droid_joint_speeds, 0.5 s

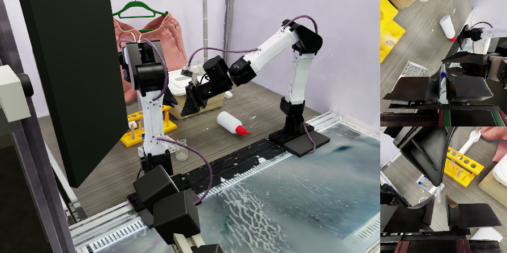R joints 68 87 52 6 20 18, 197 81 153, 60 65 -47, 69 -72 -11, 30. L joints -16 93 74 -64 52 14, 231 107 179, -14 -78 -61, -48 -48 74, 12. Camera -684 659 723, 71 -48 -52, -57 -82 0

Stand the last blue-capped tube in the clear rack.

[0.05, -0.27, -0.10, -0.38, 0.28, 0.30, 0.60, -0.04, -0.12, -0.10, 0.24, -0.30, -0.18, 1.00]
